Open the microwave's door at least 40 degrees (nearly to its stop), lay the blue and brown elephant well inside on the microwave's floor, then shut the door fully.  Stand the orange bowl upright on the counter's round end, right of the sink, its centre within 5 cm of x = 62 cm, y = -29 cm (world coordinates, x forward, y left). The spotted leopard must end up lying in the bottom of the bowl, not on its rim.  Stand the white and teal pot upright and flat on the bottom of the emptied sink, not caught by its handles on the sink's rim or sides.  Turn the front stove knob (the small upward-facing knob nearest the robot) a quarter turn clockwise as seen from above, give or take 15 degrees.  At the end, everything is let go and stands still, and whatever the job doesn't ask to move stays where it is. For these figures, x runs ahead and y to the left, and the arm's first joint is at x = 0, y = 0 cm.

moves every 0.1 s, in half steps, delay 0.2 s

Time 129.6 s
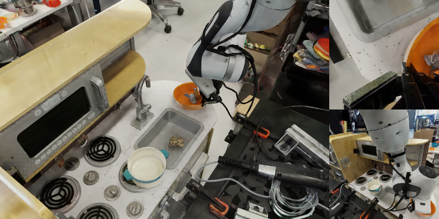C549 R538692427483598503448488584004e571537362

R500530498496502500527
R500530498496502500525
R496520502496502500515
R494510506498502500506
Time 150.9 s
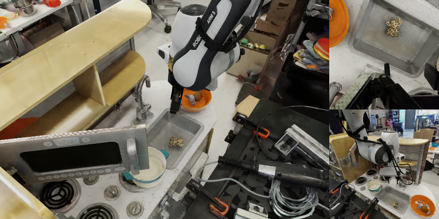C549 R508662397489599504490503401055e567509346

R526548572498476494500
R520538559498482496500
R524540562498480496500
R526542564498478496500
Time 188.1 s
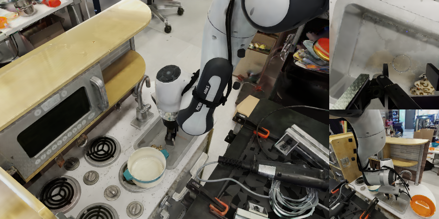C549 R509703393507599510477512403059e554544352

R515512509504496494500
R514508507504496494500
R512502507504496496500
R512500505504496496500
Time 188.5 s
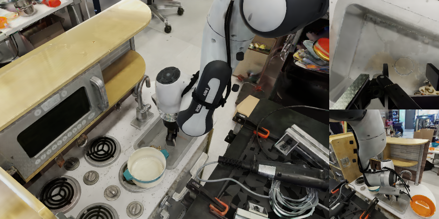C549 R510705394508599510477512403059e554545352

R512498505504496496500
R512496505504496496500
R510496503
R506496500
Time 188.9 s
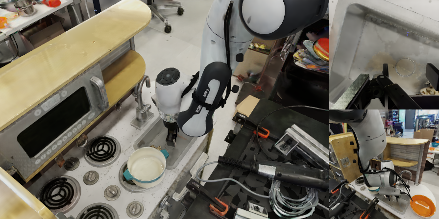C549 R510705395509599511479513403059e554546352

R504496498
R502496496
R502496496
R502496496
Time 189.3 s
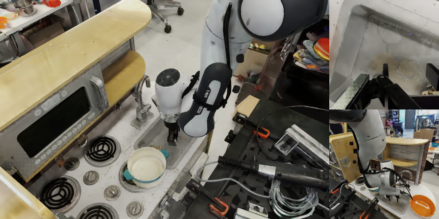C549 R511705395510599513480514403059e553546351

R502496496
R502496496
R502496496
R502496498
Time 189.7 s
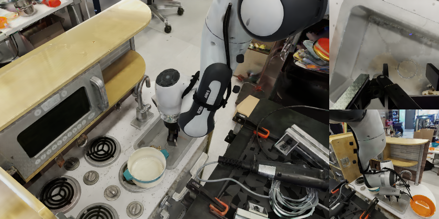C549 R511705395510599513479514403059e553546351

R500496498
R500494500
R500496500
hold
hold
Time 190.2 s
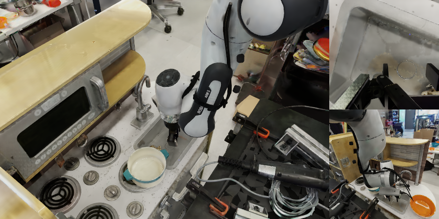C549 R511705395510599512479514403059e553546351

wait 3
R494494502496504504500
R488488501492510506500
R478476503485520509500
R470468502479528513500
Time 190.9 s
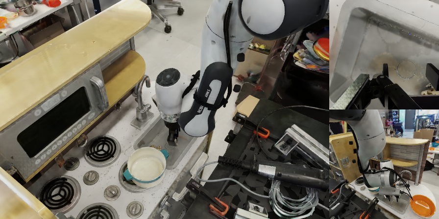C549 R511704395510599512479514403059e554545352

R464466500473534512500
R460468500469538514500
R456478497469538516500
R452488493467538516500
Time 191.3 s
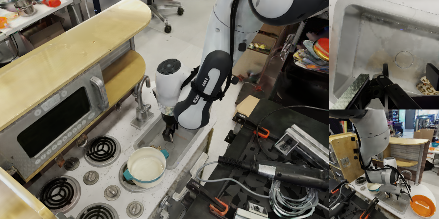C549 R507700395504600502463504407059e560543356

R451502489467538516500
R447514485467540518500
R447528485469536518500
R453536485473532516500
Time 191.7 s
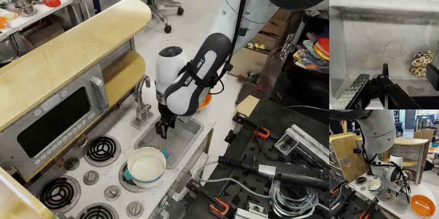C549 R501696394496599489445489417059e566544360

R459536489477526515500
R462534494479522513500
R466528496481520511500
R468526498483518509500
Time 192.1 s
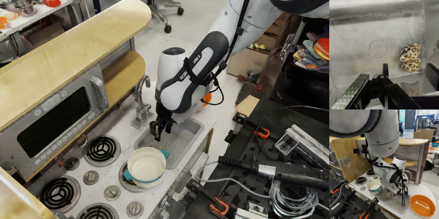C549 R497699391489598481436478426059e569548363

R472522500485516509500
R474520500485516509500
R474520498485516509500
R478518501488512507500
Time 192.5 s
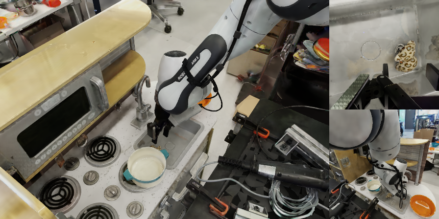C549 R494701390485596478432474431059e570552363

R482514503490510505500
R484512505490508505500
R486510505490508505500
R486508505492506504500
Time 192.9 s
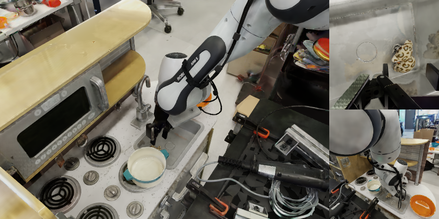C549 R493703389483596477431472434059e570554364

R488508505492506504500
R490508505494504504500
R492506506496502504500
R496504504
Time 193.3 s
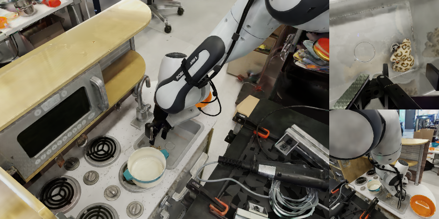C549 R492703389481595475429469437059e571556364

hold
hold
hold
hold
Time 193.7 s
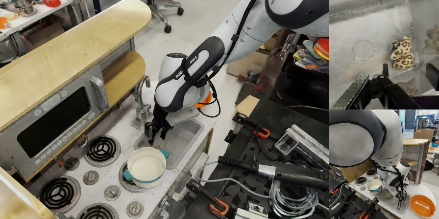C549 R491704390480594474429467437059e571558364

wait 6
R500512496
R498524492502500496500
R497538488
R495548486504500494500
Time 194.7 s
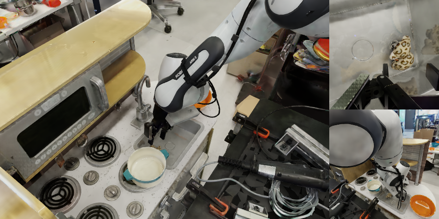C549 R491704389480594473430467437059e571558364

R492546494506500496500
R492544500508502496500
R490540505508504496500
R489538509508504496500
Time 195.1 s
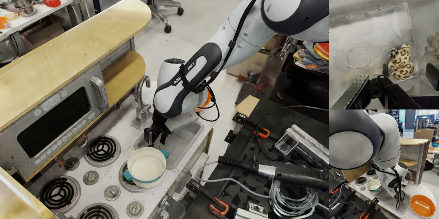C549 R491708386482594473430468436059e569561363

R489536509508504498500
R491532511508506498500
R491530509508506498500
R491532509508506498500
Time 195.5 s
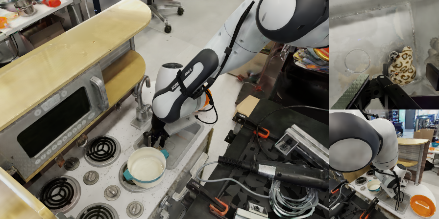C549 R491711385483595473431469435059e568563362

R491528509508506498500
R491524511508506498500e475518482
R491522511508506498500e477514483
R491518511508504498500
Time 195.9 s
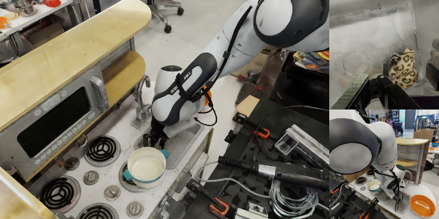C549 R490713384483595474430470435059e567565361

R493516512508502500460
R495514514508502500460
R497514510506502500460
R498512506502502500460
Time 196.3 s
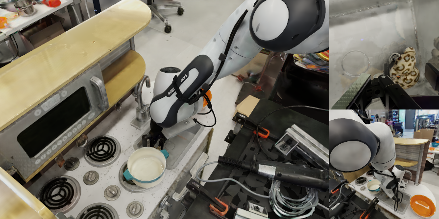C549 R490714385484596476429472435046e565565360

R498508502502502500460
R500504502500502500461
R500506500500500500461
R502504500
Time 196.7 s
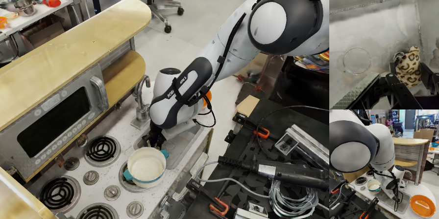C549 R489715386483596477429472435039e564566359

R502504500
R502504500
R502504498
R502504498
R502504498
R502504498
R502504498
R502504498
R502504498
R502504498
R502504498
R502504498
R502504498
R502504498
R502504498
R502506498
R504490500
R506474502
R510446507
R513418509
R520388507
R530366502
R537358492
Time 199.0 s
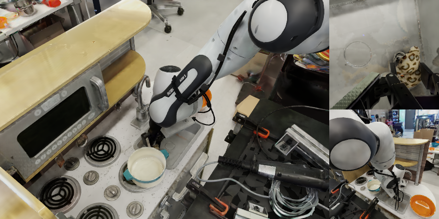C549 R488711389482596479429473435039e565562360

R543358483494498498490
R544374473492498498490
R542390467492498498490
R536420464492498498490
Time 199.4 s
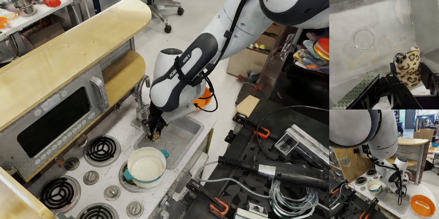C549 R490696393482596481428474435039e567550362

R530442464492498498490
R524458465492498498490
R520466469492498498490
R518466473494498500490
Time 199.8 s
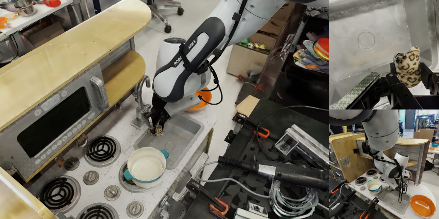C549 R492690392483596480428474435039e569542362

R518470475494498500490
R517478477494498498490
R515490477494496498490
R509500483
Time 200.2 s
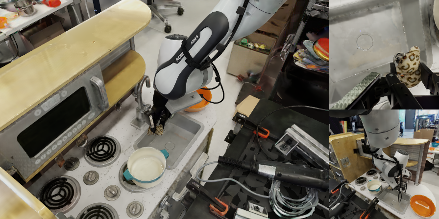C549 R493686391482596479428472436039e571539362

R503506490
R498508498
R496506504
R496506506
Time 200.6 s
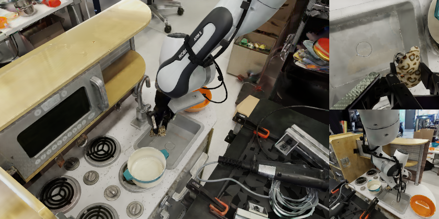C549 R495685388484596477428472436039e572537362

R496506506
R496506506
R496506506
R496506506
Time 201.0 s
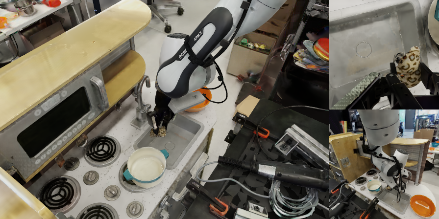C549 R495685388484596476429472436038e572537362

R496506506
R496506504
R496506502
R498504502
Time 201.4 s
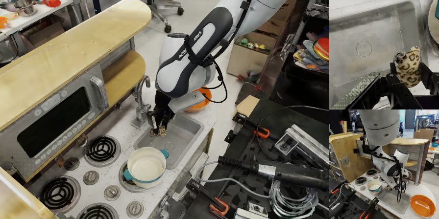C549 R495685388483596477429472435038e572537363

R498502500
hold
hold
hold
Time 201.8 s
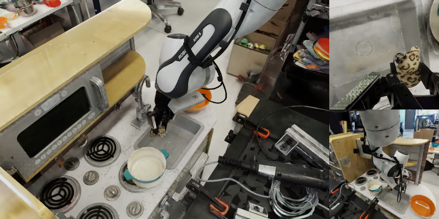C549 R495686389483596477429472436038e572538363

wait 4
R513492517504500496490
R524486534504500494490
R540480559508500493490
R555474576511500489490
R561470582511500489490
R565470584511498487490
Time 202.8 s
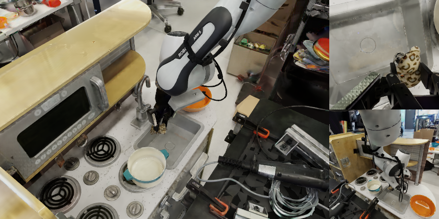C549 R497685394484596479428474436038e572537363

R567474584511498487490
R567478584511498487490
R552484561509498491490
R552486563509498491490
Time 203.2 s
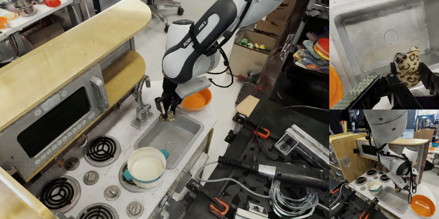C549 R505682407489598483427481435038e574536363

R554488567509498489490
R561488578511496487490
R548490565509498491490
R550494567509498491490
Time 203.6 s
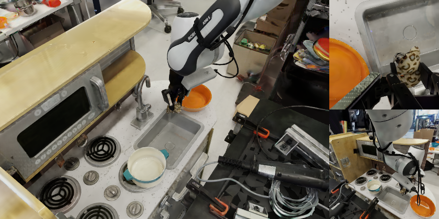C549 R512681416494599486426486434038e575535364

R552498571509498489490
R557500580511498489490
R559510586511498489490
R559518588511498489490
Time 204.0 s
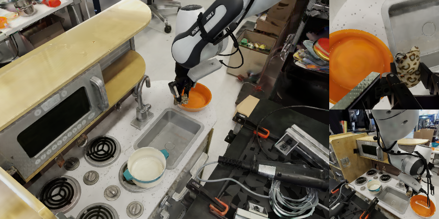C549 R519679426498599490426492433038e576536365

R546522573509498491490
R536544562508498493490
R529556552508498494490
R522554539506498494490
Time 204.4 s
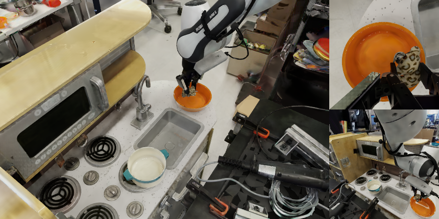C549 R526680436503600494426498433038e577541366

R514556531504498496490
R509552525504498496490
R505546520504498496490
R505534518504498496490
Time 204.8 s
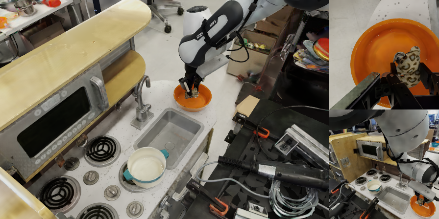C549 R528688439503600494426499433038e577547367

R503530516504498496490
R503526514504496496490
R503524512504496496490
R503524512504496496490
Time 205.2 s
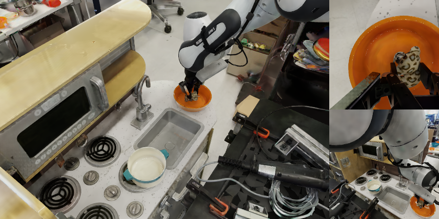C549 R529692440503600494426499433037e577553367

R503520512504498496490
R503520512504498496490
R503520510504498496490
R503516510504498496490
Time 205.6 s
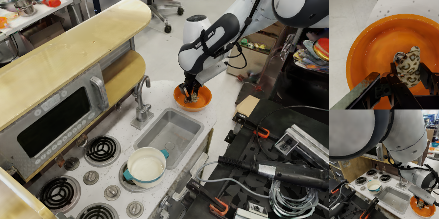C549 R528695440503600495426499433037e577555367

R505516510504498496490
R506516508504498496523
R506516508504498496523
R506516508504498496523
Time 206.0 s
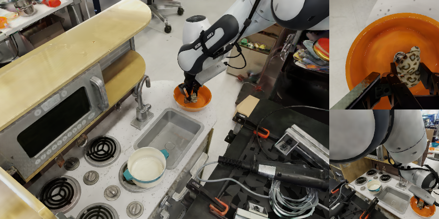C549 R528695440503600494426499433037e576556367

R506514508504498496516
R504510508504498498507
R500502508
R500498506
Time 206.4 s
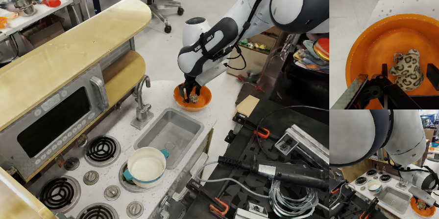C549 R529697440505600495426500432061e576558366

R500496504
R500496502
hold
hold
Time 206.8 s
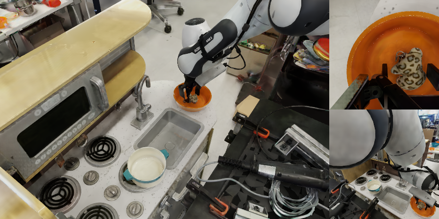C549 R529697441505600496427501432061e576558366

hold
R500498496
R502498496
R502498496
R502498496
R502498496
R502498496
R502498496
R502498498
R502496498
R500496500
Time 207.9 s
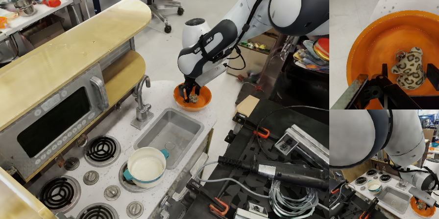C549 R529698441505600496427501432061e576558366

R500496500
hold
hold
hold
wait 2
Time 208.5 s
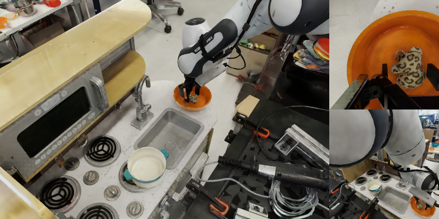C549 R529697441505600497427501432061e576556366

R500478500
R500456500
R492418494500502500500
R485386483500504500500
R471398454502510500500
R458422427502514500500
R450450407502518502500
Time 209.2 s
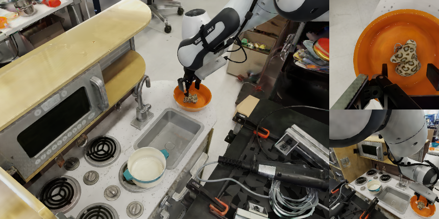C549 R527685442504600498425502434061e575548366

R459474419502514502500
R463484424504514502500
R462484428506516502500
R458482425506518500500
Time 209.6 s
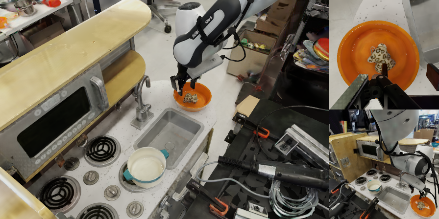C549 R520679430503600498420501440061e572536363

R466482440506514500500
R460480437506516500500
R458480437506518500500
R452480429506520502500
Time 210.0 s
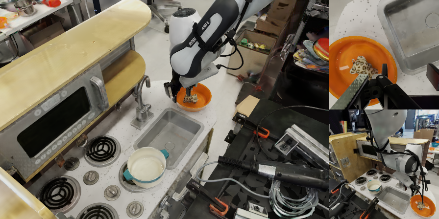C549 R514678420502600501415502447061e568530359

R459484443506516502500
R456486439506516502500
R454486437506518502500
R448488429506520502500
